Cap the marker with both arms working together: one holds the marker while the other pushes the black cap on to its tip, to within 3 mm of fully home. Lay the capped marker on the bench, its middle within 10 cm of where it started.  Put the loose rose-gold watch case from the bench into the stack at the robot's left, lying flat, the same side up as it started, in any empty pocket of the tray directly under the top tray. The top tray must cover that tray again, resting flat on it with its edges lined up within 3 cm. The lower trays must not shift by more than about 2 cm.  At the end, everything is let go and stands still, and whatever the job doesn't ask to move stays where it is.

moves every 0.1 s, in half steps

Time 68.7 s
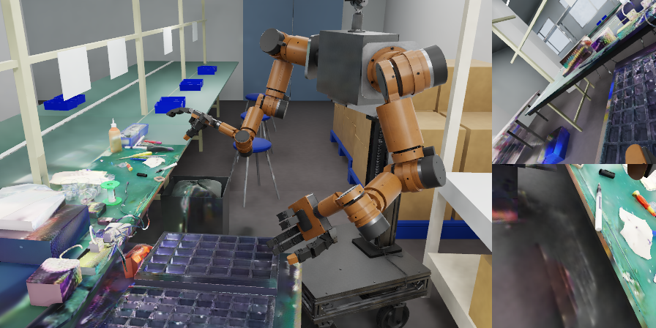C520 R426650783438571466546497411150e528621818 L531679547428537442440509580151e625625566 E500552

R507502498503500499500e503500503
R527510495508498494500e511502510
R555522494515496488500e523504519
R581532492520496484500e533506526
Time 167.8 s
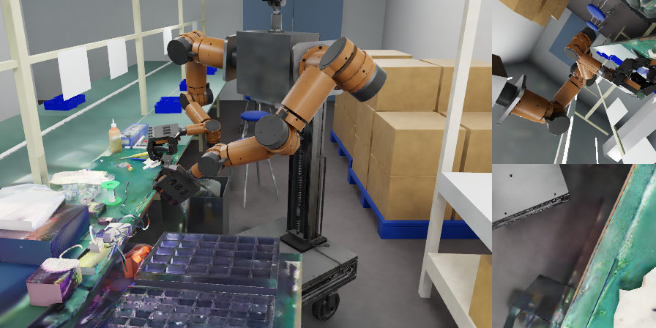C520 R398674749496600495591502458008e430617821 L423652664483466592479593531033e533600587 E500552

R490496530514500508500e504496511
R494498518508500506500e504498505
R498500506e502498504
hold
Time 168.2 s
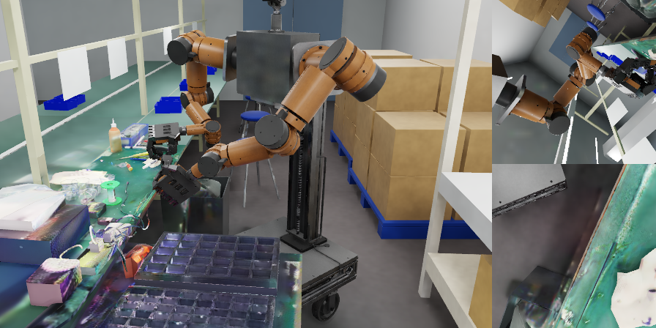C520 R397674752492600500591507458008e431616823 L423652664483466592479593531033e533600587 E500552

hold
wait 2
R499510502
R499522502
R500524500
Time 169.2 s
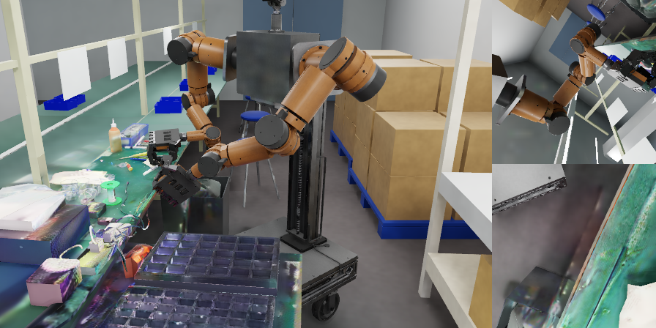C520 R397682752492600500591507458008e433617820 L423652664483466592479593531033e533600587 E500552

R500518500
R500514500
R500512500
R500510500
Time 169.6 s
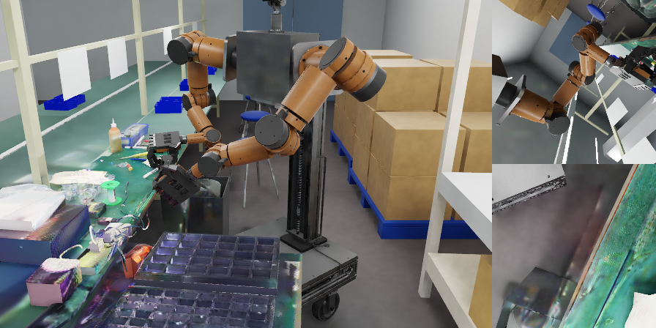C520 R397685752492600500591507458008e434618819 L423652664483466592479593531033e533600587 E500552

R500508500
R500506500
R500504500
R500502500501500498505
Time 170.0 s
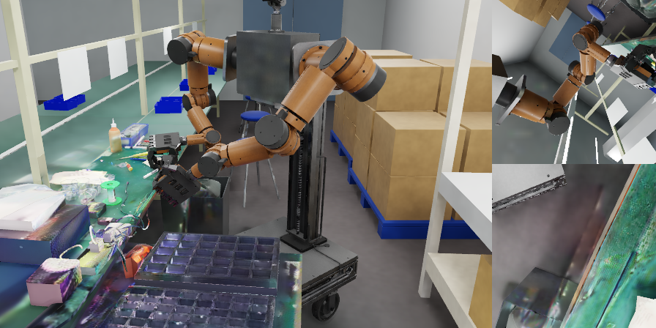C520 R397687752492600500591507458010e434618819 L423652664483466592479593531033e533600587 E500552

R500500500501500498505
hold
hold
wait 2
R500498500500500500505
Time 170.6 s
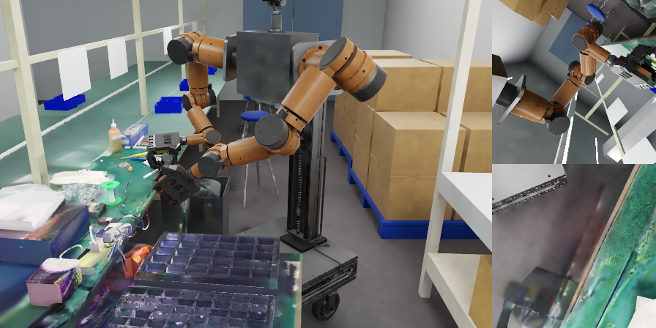C520 R397687752493600501591507458015e434618819 L423652664483466592479593531033e533600587 E500552

R502496501500500500505
R503496500500500500506
R501496498500500500505
R501490498500500500506
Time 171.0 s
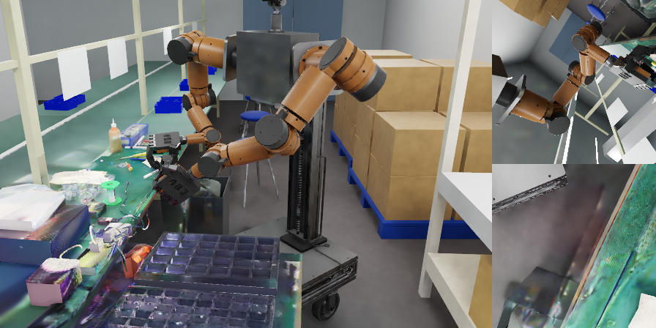C520 R397685752493600501591507458025e434618819 L423652664483466592479593531033e533600587 E500552

R503484500500500500505
R504480498499500502512
R502478497499500502510
R501478498500500500527
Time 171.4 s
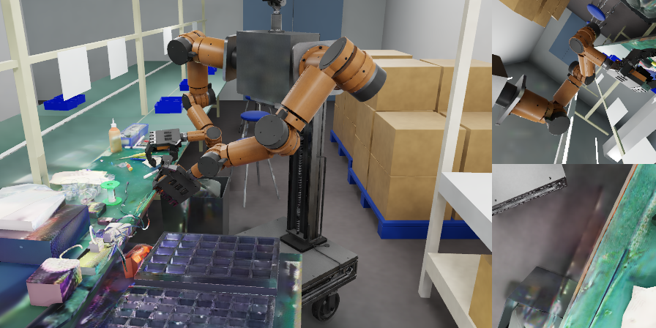C520 R398681752492600501591508458048e433617820 L423652664483466592479593531033e533600587 E500552

R500476500500500500524
R500486500500500500507
hold
hold
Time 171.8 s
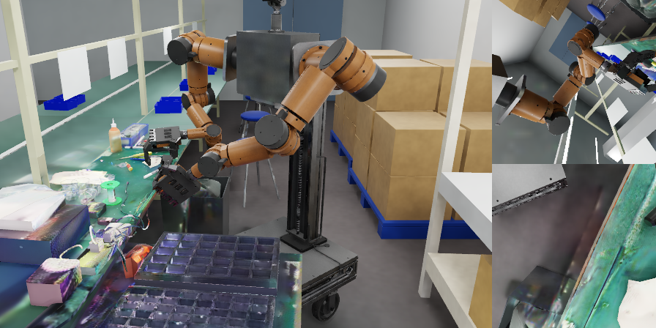C520 R398679752492600501591508458064e431617821 L423652664483466592479593531033e533600587 E500552

hold
R495496481497492500500e486498502
R487484429489472501500e451496498
R483470375484448505500e409492490
R492458350485428506500e377478486
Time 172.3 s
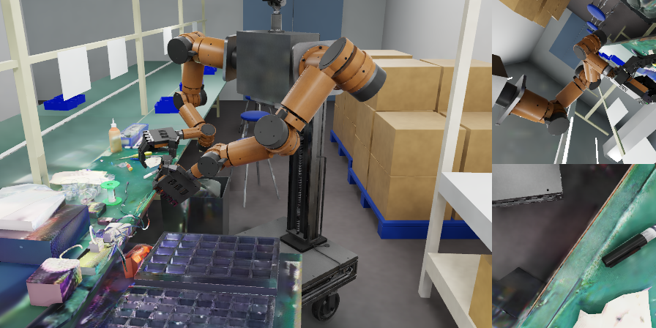C520 R396674732492599489599506486064e419615820 L422652664483466592479593531033e533600587 E500552

R513456359491418508500e361462487
R531466395501418508500e364446483
R536482440511424509500e376434488
R533498480517436511500e398430492
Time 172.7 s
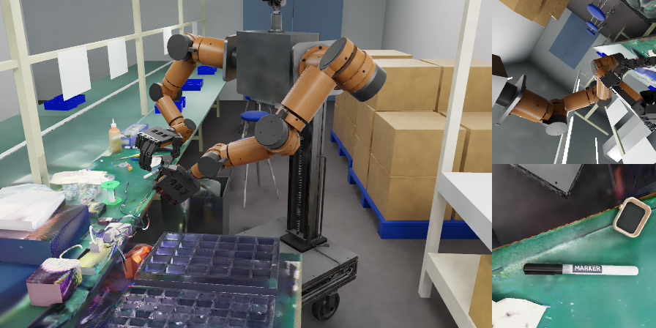C520 R404669712495599489589510545064e392604817 L423652664483466592479593531033e533600587 E500552

R521508506518454509500e425440495
R507506511512476504500e458462498
R498502506503492502500e484484501
hold
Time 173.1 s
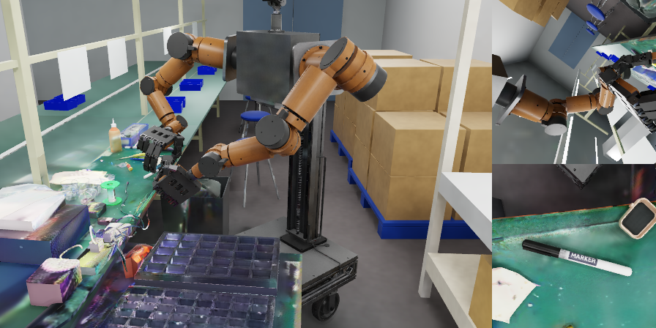C520 R406670713493600494579509560064e382597816 L423652663482466592479593531033e534600587 E500552

hold
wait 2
R497506508
R495512513500498500500
R493516515500496500500
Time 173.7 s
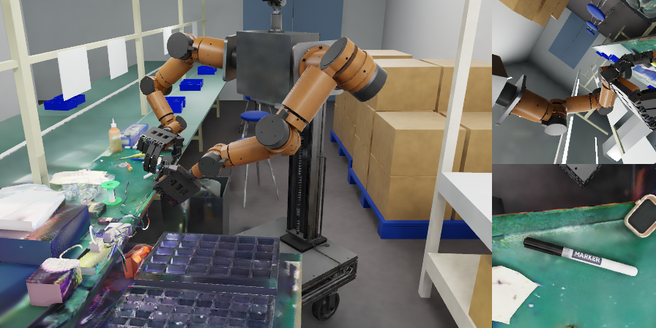C520 R405672715494600494579509561064e382596816 L423652663482466592479593531033e534600587 E500552

R492516514
R492518514502496501500
R495520513
R494520511500498500500
